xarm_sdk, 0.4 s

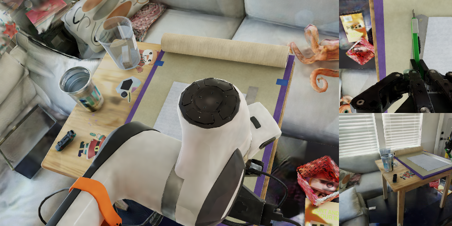R 399 -135 96, 16 -1 -99, 23 97 3, 8. Camera 151 -179 724, 51 26 -82, 13 -97 -22
arm.set_servo_cartesian([398.6, -134.7, 96.1, 178.3, 8.8, 166.4])
arm.set_gripper_position(75)

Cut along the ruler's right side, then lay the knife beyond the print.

arm.set_servo_cartesian([407.1, -136.7, 93.5, 178.2, 8.4, 166.3])
arm.set_gripper_position(2)
